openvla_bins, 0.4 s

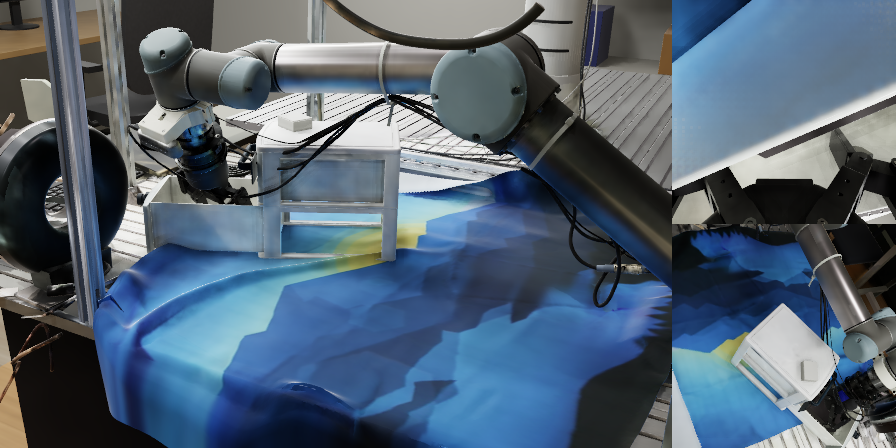R -206 -9 1450, 12 65 75, -83 -35 43, 87. Camera 564, 1 -93 -37

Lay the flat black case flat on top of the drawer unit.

128 132 129 127 127 127 254
